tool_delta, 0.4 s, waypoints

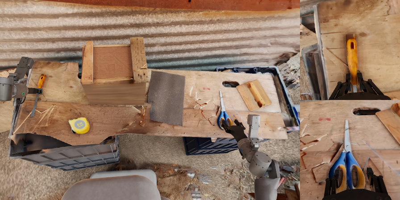R 497 866 282, -2 57 82, 100 -1 3, 57. L -419 874 402, 3 91 42, 100 0 -6, 15. Camera 889, 11 91 40, 99 -12 0

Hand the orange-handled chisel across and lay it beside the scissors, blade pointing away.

R513495483502501499501 L507502477499499503485
